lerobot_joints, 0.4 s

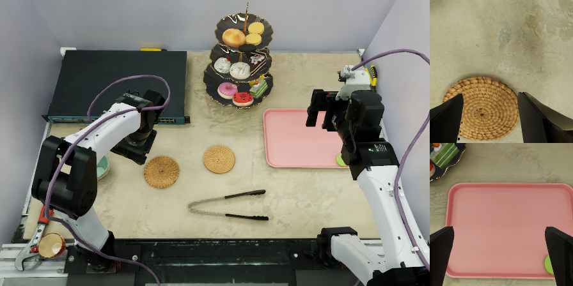R joints 3 57 52 -20 3 1, 331 -297 239, 90 -1 -44, -1 -100 0, 87. L joints -22 100 71 -64 -23 -97, 292 221 68, 11 38 -92, 96 -27 0, 51. Camera -147 16 954, 47 -2 -88, -2 -100 1
{"right_j1.pos": 3.0, "right_j2.pos": 56.8, "right_j3.pos": 52.1, "right_j4.pos": -20.0, "right_j5.pos": 2.6, "right_j6.pos": 0.9, "right_grip.pos": 99, "left_j1.pos": -22.2, "left_j2.pos": 99.7, "left_j3.pos": 71.4, "left_j4.pos": -64.2, "left_j5.pos": -23.3, "left_j6.pos": -97.2, "left_grip.pos": 58}

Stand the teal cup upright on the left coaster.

{"right_j1.pos": 3.0, "right_j2.pos": 56.8, "right_j3.pos": 52.1, "right_j4.pos": -20.0, "right_j5.pos": 2.6, "right_j6.pos": 0.9, "right_grip.pos": 100, "left_j1.pos": -20.0, "left_j2.pos": 98.7, "left_j3.pos": 71.1, "left_j4.pos": -63.6, "left_j5.pos": -22.7, "left_j6.pos": -88.4, "left_grip.pos": 41}
